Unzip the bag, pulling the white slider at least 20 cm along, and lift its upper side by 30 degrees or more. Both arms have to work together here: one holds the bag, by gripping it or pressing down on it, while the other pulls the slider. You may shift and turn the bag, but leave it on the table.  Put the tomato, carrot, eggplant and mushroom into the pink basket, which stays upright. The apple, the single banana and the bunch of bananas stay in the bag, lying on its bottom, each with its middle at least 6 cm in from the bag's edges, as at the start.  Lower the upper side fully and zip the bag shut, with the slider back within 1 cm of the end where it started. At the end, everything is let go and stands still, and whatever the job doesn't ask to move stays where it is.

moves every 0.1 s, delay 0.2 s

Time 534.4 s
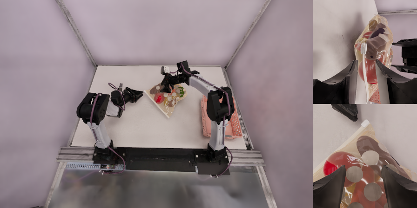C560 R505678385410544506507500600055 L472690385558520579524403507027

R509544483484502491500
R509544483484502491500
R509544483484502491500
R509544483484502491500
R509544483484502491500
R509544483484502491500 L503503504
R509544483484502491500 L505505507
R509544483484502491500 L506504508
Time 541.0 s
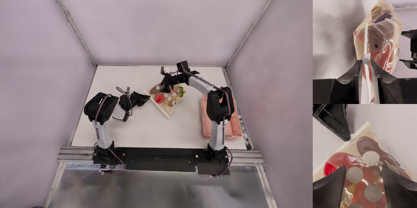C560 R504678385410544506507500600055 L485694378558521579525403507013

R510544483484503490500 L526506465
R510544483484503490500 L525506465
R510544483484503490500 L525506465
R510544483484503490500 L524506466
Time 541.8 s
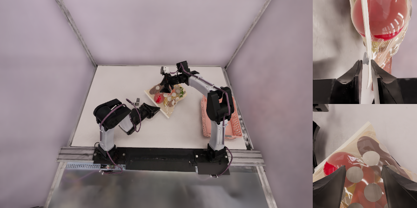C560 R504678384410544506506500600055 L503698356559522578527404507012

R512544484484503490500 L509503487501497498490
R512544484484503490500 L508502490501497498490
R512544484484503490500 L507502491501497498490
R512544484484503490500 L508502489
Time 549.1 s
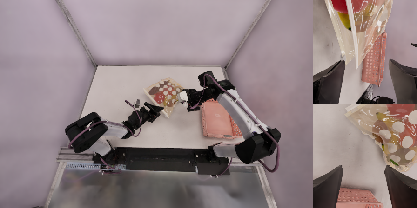C560 R541665345439578512479469593065 L505684346557524578528405509070

L514504513
L512503511
L510502510
L509501509500498499500
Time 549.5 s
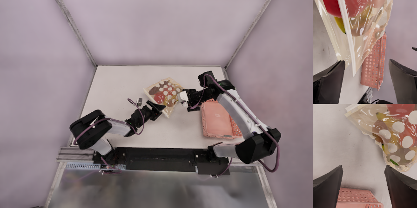C560 R541665345439578512479469593065 L508684349557525578529405509070

L509501509
L509502510
L509501508
L507502506
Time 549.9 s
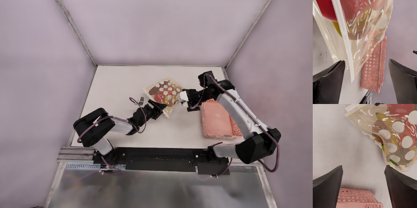C560 R541665345439578512479469593065 L510684351557524579529405509070

L504502504
L503503503
L503502502
L503502502
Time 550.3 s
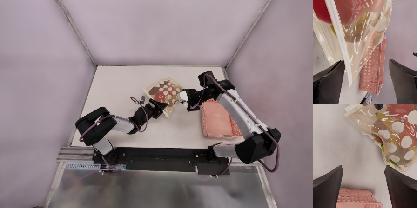C560 R541665345439578512479469593065 L512684352556524579529405509070

L503502502
L502500501
L502498500
L501496500
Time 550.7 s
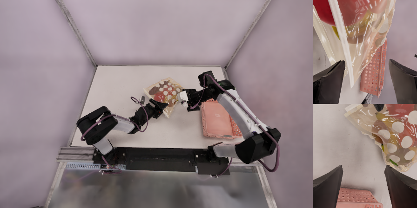C560 R541665345439578512479469593065 L512685353556525579529405510070

L501496500
L501497500
L501497500
hold
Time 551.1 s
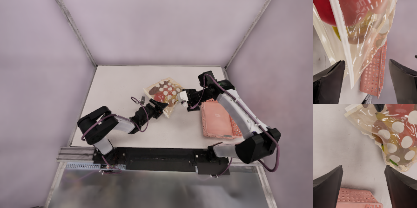C560 R541665345439578512479469593065 L512685353555525579528405510070

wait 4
L499489501
L498477503
L498464505500502500500
L497456506
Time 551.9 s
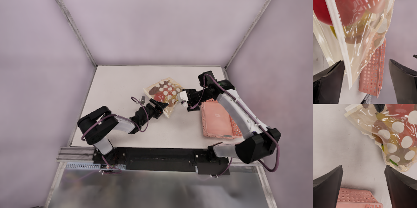C560 R541665345439578512479469593065 L512684353556524579528404510070

L497450510499504501500
L498452511497505503500
L504453515496506504500
L508454517496506504500
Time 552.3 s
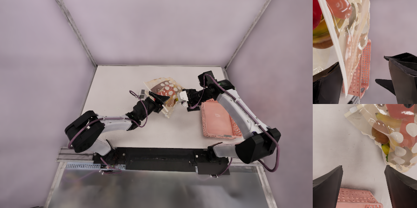C560 R541665345439578512479469593065 L514666357557517580522403505070

L515458521496507504500
L518463525496507504500
L525471531496507504500
L530480535496507504500
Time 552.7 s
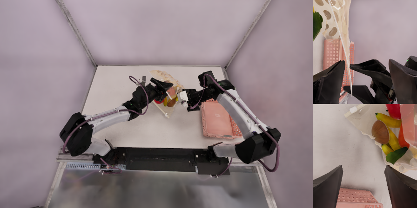C560 R541665345439578512479469593065 L518643364561512578518402502070

L535489539497508504500
L537490541498508502500
L540494544499507500500
L542497546500507499500
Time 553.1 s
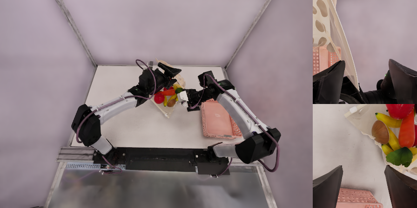C560 R541665345439578512479469593065 L529630375565510575515401499070

L544503546501507498500
L544509547502507497500
L542516545502507496500
L540520543503507495500
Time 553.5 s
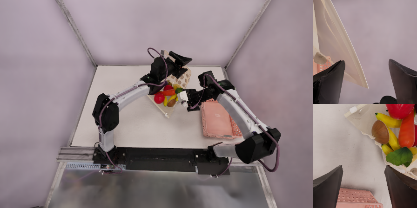C560 R541665345439578512479469593065 L544626390569504572511401494070

L524517530502505497500
L510510517501504498500
L481497491500503499507
L462482474502502499507
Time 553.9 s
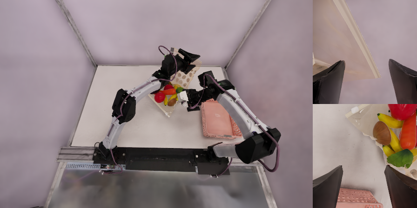C560 R541665345439578512479469593065 L557632401573500569507401492070

L446482461501501500507
L438469454503499499500
L437474454502498501496
L438484455501496502500
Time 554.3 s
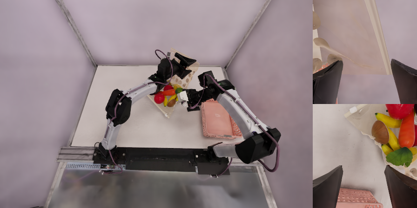C560 R541665345439578512479469593065 L549635394573504568509401496078

L439495456500495505491
L439505458499494507495
R491503515504496496500 L438511462498493508491
R482506531509493492500 L437516465496492509495
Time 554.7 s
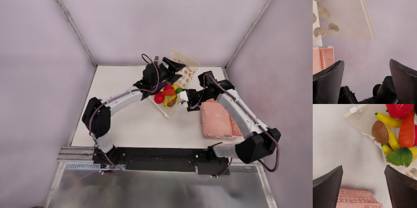C560 R541665345439578512479469593065 L532629378572505569510401496071

R473509545514489488500 L436524469495492511491
R469507554519487486500 L435531473494492512494
R471504558522487485500 L434538477493492513490
R474502560523488485500 L434544480492492513494
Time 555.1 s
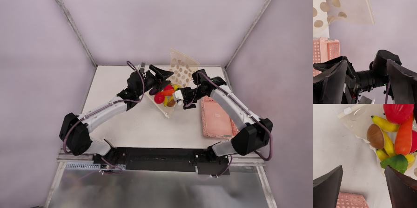C560 R535669351442581509470469590065 L515629366568508573514401497062

R474502560523488485500 L435549483491493513490
R474503559523488485500 L435552485491494513494
R473503556521488486500 L436554486491496513490
R473503554520490487500 L437555485490497513494
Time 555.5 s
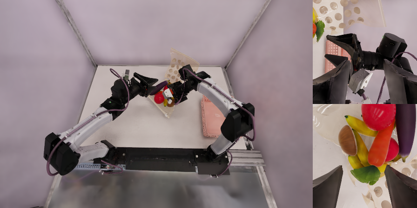C560 R526673367451586515454460579065 L494635361559515580521402503051

R472503551516493490500 L439555484490499512490
R471505548512496493500 L441555482490500511494
R470506545508499496500 L443555481490501511490
R470508543506500497500 L445556479489502510494
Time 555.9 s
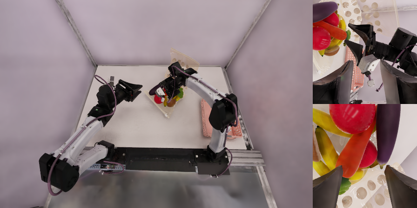C560 R517677381457588521443455569065 L473644360549523584528405510040

R480504528505500497500 L446554478489502510490
R491500513504501497500 L447554477489503509494
R500495501502501497500 L469543479491505506495
R501491500503501497500 L490532481493508503500
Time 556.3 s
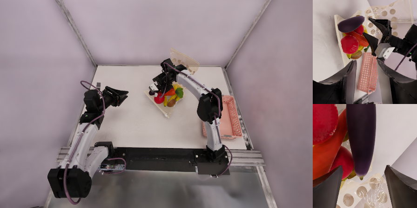C560 R508682394457587524441453566065 L452655358539532587535408518029

R501491500503501497500 L508522483495510501500
R501490500503501498500 L510517486495509500500
R500491500503501498500 L508516488495506499500
R500491500 L507516489495505499500
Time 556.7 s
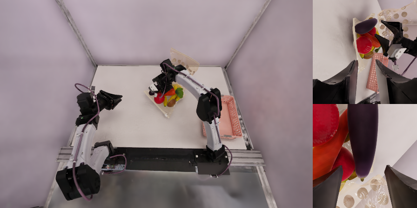C560 R508682394458588524441454566065 L445660356538536585539410520027

R501492501 L505514491495504499500
R501493501 L503509494497502499500
R501494500 L501503497
R500495500
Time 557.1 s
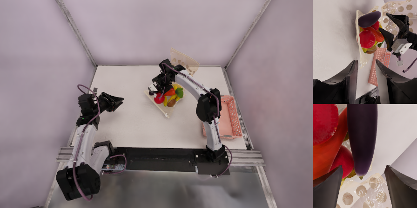C560 R508682394460588526440454565065 L446664353542539582540411522027

R500495500
R500495500 L499499502
R500495500 L498499502
R500495500 L498499502
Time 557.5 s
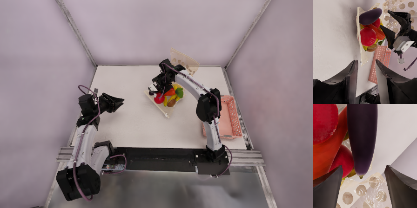C560 R508682394460588526440454565065 L447665352543539581539411522027

R500496500 L499499502
R499497500 L499499502
R499499500 L499499502
L499499502
L499499501
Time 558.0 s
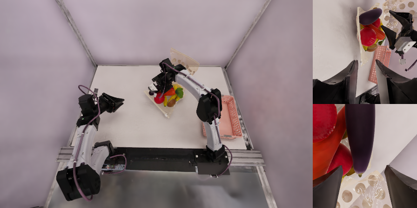C560 R508680394460588527440453565065 L447665352543539581539411522027

L499499501
L499499502
L499499501
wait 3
R497514502498499502500
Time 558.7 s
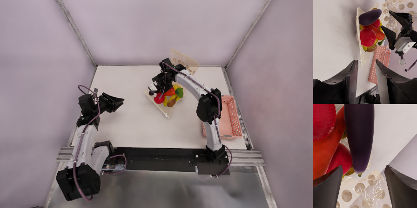C560 R508680394460587527441453565065 L447664352543539582539411522027

R495526505497499503500
R490535507497499504500
R487545508496499503500
R487552509496500501500
R486556510495500499500
R488552507496500498500
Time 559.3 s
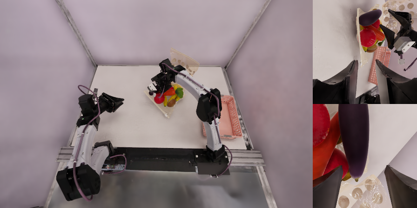C560 R505682395456585527442449564065 L447665353542539582539411522027

R491545505496500498500
R492532503
R494524502
R496522502
